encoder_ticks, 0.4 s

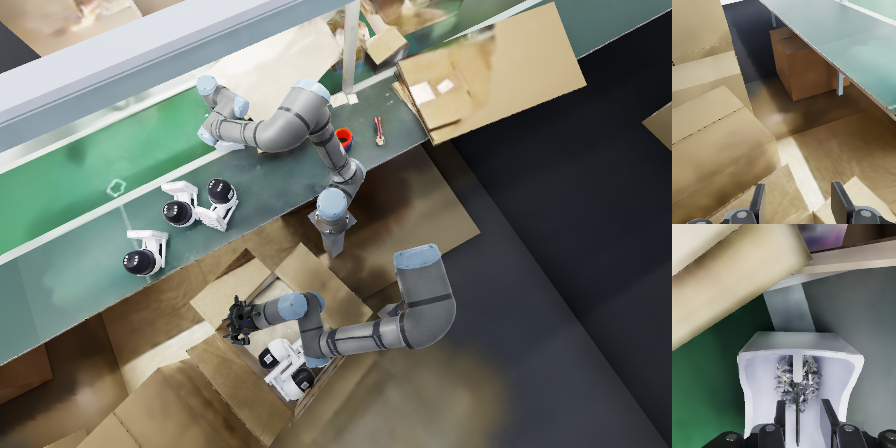R joints -157 -113 -99 -56 92 141, 123 -883 103, 5 -2 -100, 47 88 0, 27. L joints -116 -101 -115 2 93 6, 558 -129 305, 77 -32 -56, -46 -88 -12, 49. Camera 242 56 1419, -16 -21 -96, -78 62 0
260,764,924,1408,3094,3647,27,730,902,744,2067,3103,2122,49

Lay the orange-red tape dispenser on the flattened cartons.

259,770,931,1396,3094,3646,66,730,902,744,2067,3103,2122,49
